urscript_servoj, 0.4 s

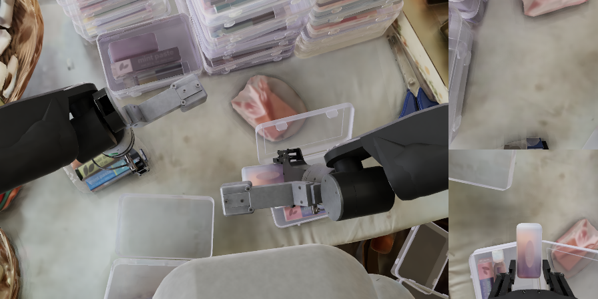R joints 83 43 -132 -129 64 45 -26, 253 -84 71, 28 22 -94, 96 -6 27, 38. L joints -81 39 125 -99 -72 48 -2, 341 152 17, 2 -6 -100, -94 -35 0, 46. Camera 108 35 1142, 18 -3 -98, -17 -99 0
servoj([1.4544, 0.7457, -2.3066, -2.2547, 1.1208, 0.7825, -0.4587]) # right
rq_move(118) # right
servoj([-1.4090, 0.6723, 2.1732, -1.7332, -1.2545, 0.8338, -0.0341]) # left
rq_move(90) # left

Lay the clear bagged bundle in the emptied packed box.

servoj([1.5316, 0.9737, -2.4629, -2.3171, 0.7291, 0.7346, -0.2704]) # right
rq_move(255) # right
servoj([-1.4146, 0.6684, 2.1799, -1.7316, -1.2577, 0.8291, -0.0329]) # left
rq_move(255) # left
